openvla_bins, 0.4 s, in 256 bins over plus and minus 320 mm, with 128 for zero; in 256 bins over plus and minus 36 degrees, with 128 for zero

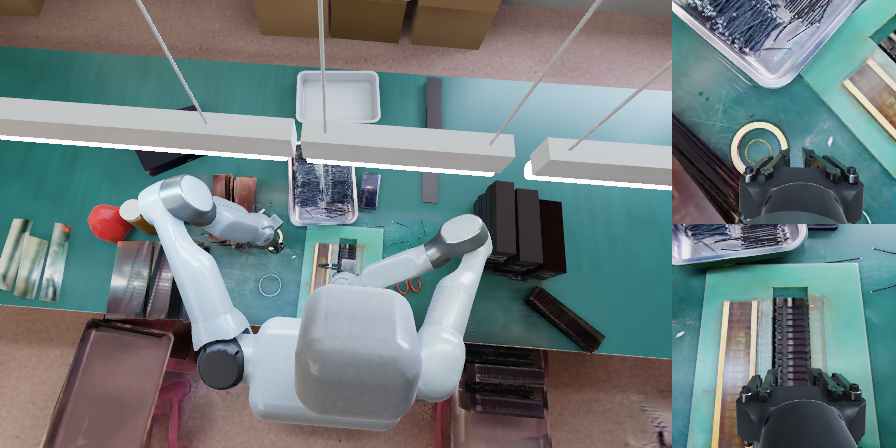R 36 188 1336, 2 2 100, 100 7 -2, 40. L -209 80 1385, 11 19 98, 70 68 -21, 19. Camera 1386, 1 -32 -95

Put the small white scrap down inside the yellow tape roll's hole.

128 128 128 128 128 128 113 138 140 126 127 143 171 57
